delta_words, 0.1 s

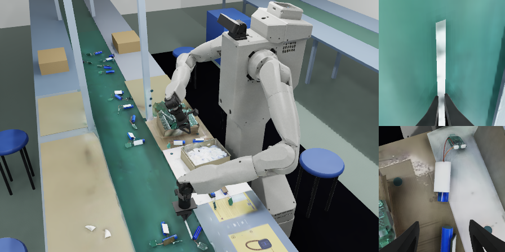R -5 1211 1731, 45 89 2, 6 -1 -100, 54. L -22 1308 1144, 0 100 0, 95 0 30, 6. Camera 1310, 0 56 83, 100 0 0

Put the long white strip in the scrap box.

R right 0 tipaway 0 open 1 L right 0 close 6
